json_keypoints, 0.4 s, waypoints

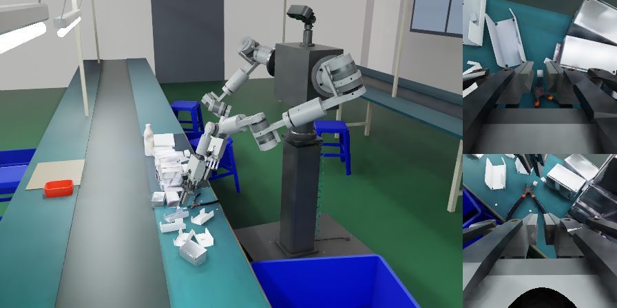R 399 -115 94, 46 34 -82, 58 -81 -1, 9. L 530 0 46, 38 4 -92, 13 -99 1, 19. Camera 924 1745 915, -31 -89 -34, -94 33 0
{"right": {"points": [343.3, -154.7, 192.5, 390.2, -102.5, 94.1, 407.3, -126.5, 93.9]}, "left": {"points": [484.7, -5.7, 156.4, 532.9, -19.7, 45.8, 528.0, 18.8, 45.5]}}

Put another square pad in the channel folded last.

{"right": {"points": [343.3, -154.8, 192.6, 390.5, -102.5, 94.3, 407.4, -126.3, 94.1]}, "left": {"points": [482.3, -9.4, 128.2, 532.2, -20.8, 18.0, 525.6, 17.1, 17.7]}}
